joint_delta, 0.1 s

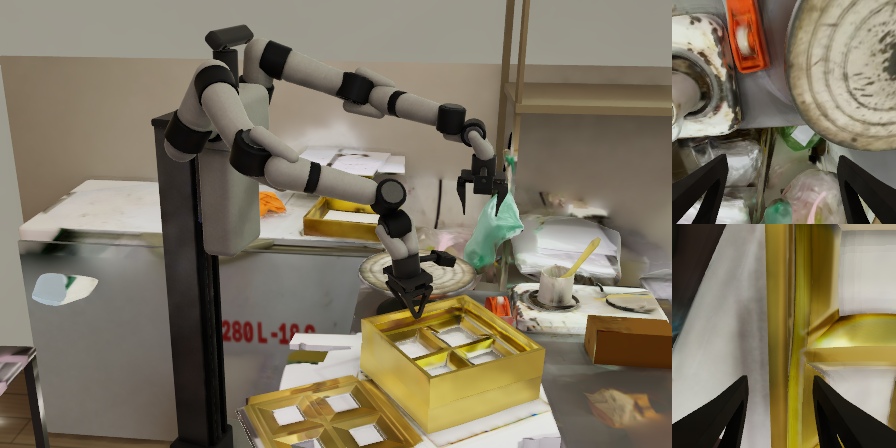R joints -58 36 -60 -72 31 57 -38, 527 -217 140, 11 14 -98, 73 -68 -1, 41. L joints -71 1 -50 -42 -22 37 -85, 603 93 270, -1 0 -100, -98 -19 1, 71. Camera 904 -1637 865, -34 88 -34, 93 36 0

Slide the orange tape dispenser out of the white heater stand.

R497503499495500499499501 L500502499497505501500501
